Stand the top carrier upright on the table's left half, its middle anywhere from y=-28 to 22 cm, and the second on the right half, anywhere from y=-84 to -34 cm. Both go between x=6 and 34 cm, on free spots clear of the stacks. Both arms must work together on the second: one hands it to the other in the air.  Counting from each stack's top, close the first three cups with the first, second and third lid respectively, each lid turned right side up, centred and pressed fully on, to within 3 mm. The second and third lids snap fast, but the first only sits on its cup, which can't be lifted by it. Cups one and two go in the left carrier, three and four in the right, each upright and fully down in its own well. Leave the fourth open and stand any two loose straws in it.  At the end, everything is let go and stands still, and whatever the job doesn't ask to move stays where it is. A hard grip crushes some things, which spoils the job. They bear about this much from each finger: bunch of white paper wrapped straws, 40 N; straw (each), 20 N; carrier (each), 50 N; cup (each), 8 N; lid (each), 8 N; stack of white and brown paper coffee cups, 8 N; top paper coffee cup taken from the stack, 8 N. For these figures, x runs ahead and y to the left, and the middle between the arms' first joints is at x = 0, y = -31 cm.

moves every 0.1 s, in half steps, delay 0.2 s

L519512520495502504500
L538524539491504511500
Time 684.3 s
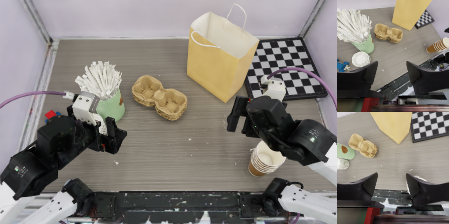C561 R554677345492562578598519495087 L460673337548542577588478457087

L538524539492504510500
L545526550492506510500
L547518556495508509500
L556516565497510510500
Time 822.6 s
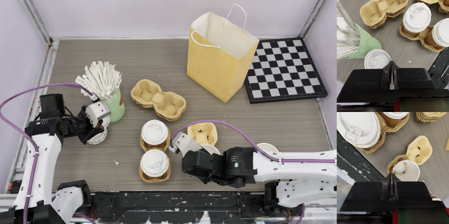C561 R520711321465580549563482575004 L449703351564564543553504415002

R500508500 L552460476440472481500
R497504501 L551458478442472481500
L552458481443472482500
L554458482443472482500
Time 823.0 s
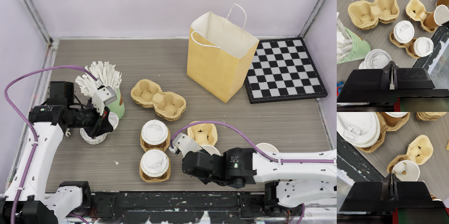C561 R521712321465580549563482575004 L458696348568567531558477422002

R497502501500500500520 L556458485444474481500
R500502500500500500520 L557458488444474481500
R500504500500500500516 L559456489445476479500
L563454489446478477500
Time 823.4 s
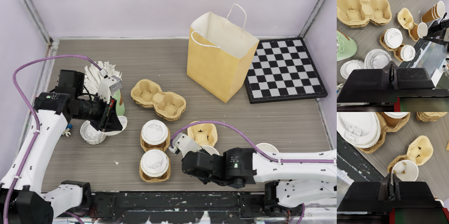C561 R520712321465580549563482575022 L466689347571567521563452439002

L549464490460484482500
R505488498499500497500 L550464493460484482500
R510474499498500495500 L551462494458484481500
R505456498499500497500 L561456497453482478500
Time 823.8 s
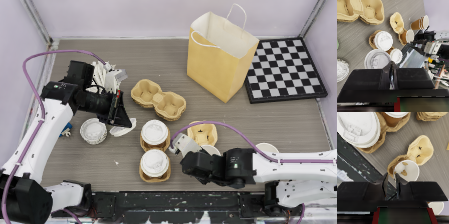C561 R520712321465580549563482575023 L472685346574565515563438453002

R496440500500500500500 L566454500452482476500
R493446501 L549462502464486482500
R497464501 L534472505478490486500
R505482498 L519478506491494491500
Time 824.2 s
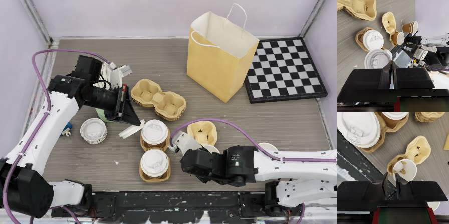C561 R520707321464580549564482575023 L480681345579561507561425473002

R507488499 L513484505497498494500
R503486499 L511486504
R503486499 L510488503
R500486500 L509490505
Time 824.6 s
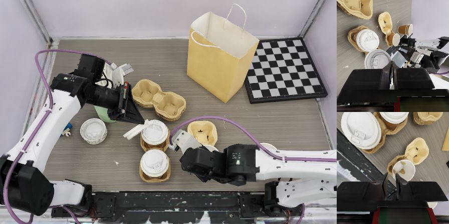C561 R520706321465580549563481575023 L481680346580559507559422479002

R500488500 L507494504
R500494500 L503498504
hold
hold
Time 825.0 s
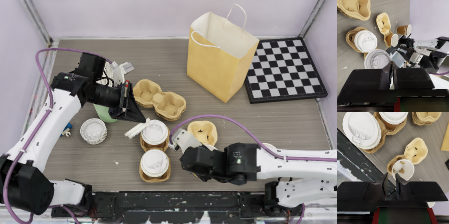C561 R520705321466580549563481575023 L482679346581558507558422478002

hold
hold
R499484506507498513540 L511496504490496497500
R499470513511498522540 L526490507482494492500
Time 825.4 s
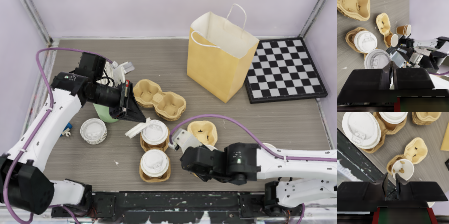C561 R521705321466580549563481575023 L483679346581558507558422478002

R499452522520496534540 L543482513469488485500
R501446530525494541525 L555476517461486480500
R501446535529494543521 L561470518454482477500
R499444538530494544510 L564466521452480476500
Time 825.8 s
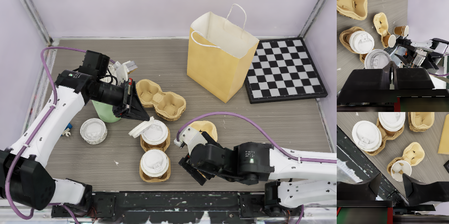C561 R521698322454572552564486576076 L487677347583555503555417489002

R492440539532494545500 L564464521450480475500
R488440539534492546500 L564462521450480475500
R486438538534492546500 L564466521447480475500
R483434534533490548500 L564470521447478475500
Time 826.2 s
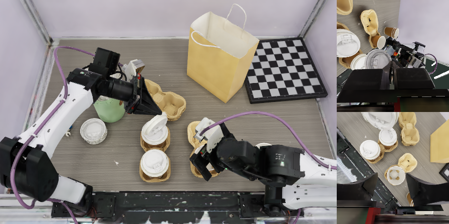C561 R524688327438551560565491575085 L497673350589546499545412512002

R483432532532488550500 L564476521445478476500
R482428529532486550500 L561480522442478477500
R479428525532484550500 L557482525445480479500
R478432520529484546500 L551484524452482480500
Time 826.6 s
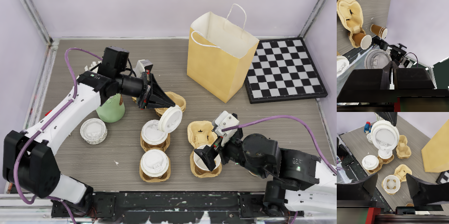C561 R525679333430528566567494574085 L506668353594535498533413536002

R477440512526484540500 L543486521460484482500
R477454504520486529500 L528494515472486489500
R479460500518486526500 L514500512481490494500
R484466500515488522500 L504508509489492499500
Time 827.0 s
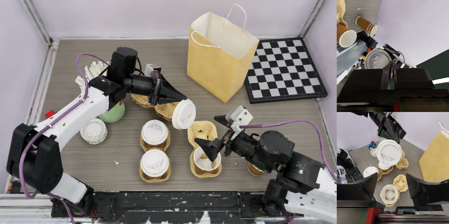C561 R525672337425508566566498575085 L513664355597525498522419555002

R489472503513490521500 L501516507493494501500
R489474503514490519500 L500520504495494502500
R488476500514490519500 L498522504496494503500
R488476500514490519500 L498520504496496503500
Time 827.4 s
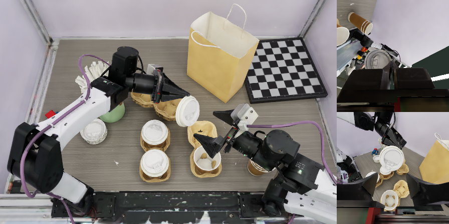C561 R524667338423499564564499577085 L514663356597523499520420557002

R490478501513492518500 L500512504
R491482500510492515500 L500504504
R493488496508494511500 L500504504
R491496495505494507500 L500504504
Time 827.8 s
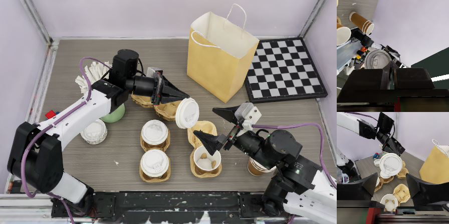C561 R524665339423491563563500578085 L514665356597523499520422559002

R491500495503494506500
R491502495503494506500
R493504496503494504500
R495504497
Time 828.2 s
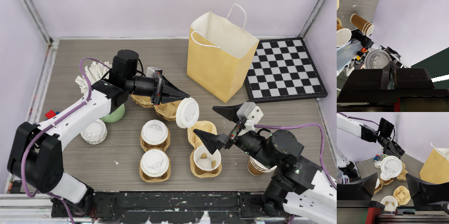C561 R523664338422489562562499578085 L514665356597524500519422559002

R496498498
R498496499
hold
hold
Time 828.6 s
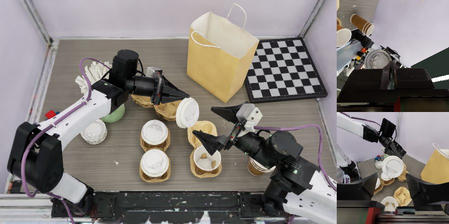C561 R523664338421487560560499580085 L514665356597524500519422559002

R499504502
R501504503
R501504503
R501504503
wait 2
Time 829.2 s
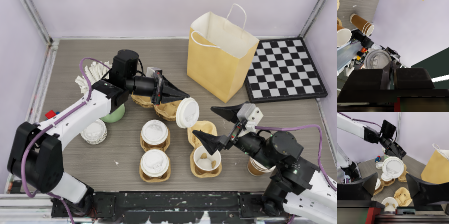C561 R523664338421487560560500580085 L514666356597524500519422559002

R493498505503500504500
R488492509505500507500
R481494517505500507500
R479494521507500508500
R478494522505500507500
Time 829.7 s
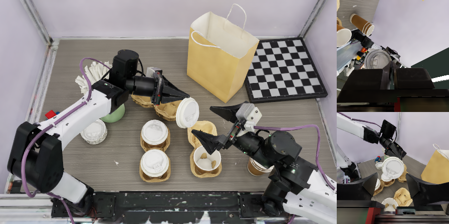C561 R521665339421486560560500580085 L514666356597524500519422559002

R480496519505500507500
R485490510505500507500
R489488508506500506500
R490488506506500506500
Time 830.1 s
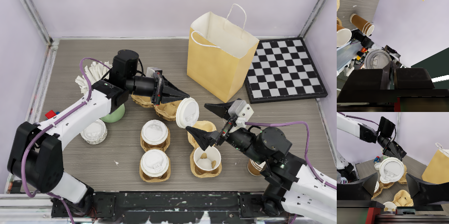C561 R518667343421486560561500579085 L514666356597524500519422559002

R490490506504500505500
R490496506
R489498508
R490500506502500501500
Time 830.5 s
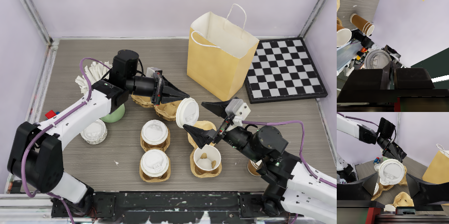C561 R516667344422485560561500579085 L514666356597524500520422559002

R490500506
R494498503
R497492501
R498490499
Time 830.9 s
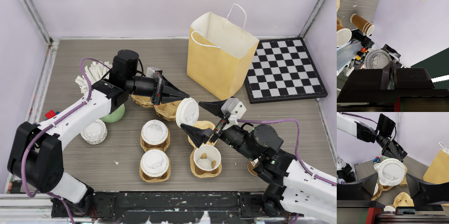C561 R515669345421486560561500579085 L514666356597524500520422559002

R499490497
R499492497
R499494497
R501494498
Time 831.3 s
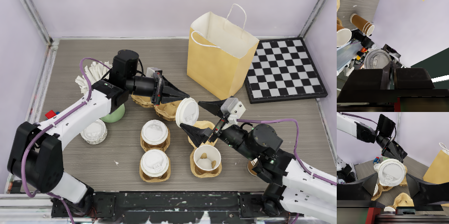C561 R515668345422485560561500579085 L514666356597524500520422559002

R500496500
hold
hold
hold
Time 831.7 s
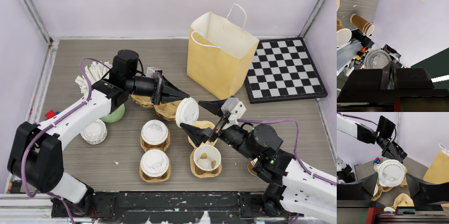C561 R515667345422484560561500579085 L514666356597524500519422559002

hold
hold
R500500500500500500489
R502500501500500500489
R500500500500500500491
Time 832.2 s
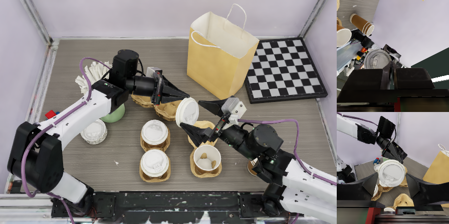C561 R515667345422484560561500579083 L514666356597524500519422559002

hold
hold
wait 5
L501500498500500500524
L501500498500500500524
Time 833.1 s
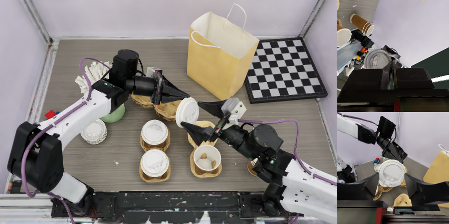C561 R515667345422484560561500580077 L514665357597524500519422559002

L500500500500500500518
hold
hold
hold
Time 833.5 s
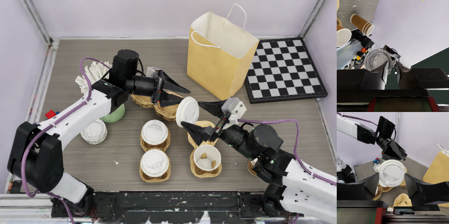C561 R515667346422484560561500579077 L514665356597524500520422559025

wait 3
L485506510
L471514520
R512496491 L459518525505498507500
R523490483 L451524530508496514500
R528504479491500491500 L455520519517496523500
R523522479484500480500 L460516506525496530500
R517552482472500464500 L462522499527494538500
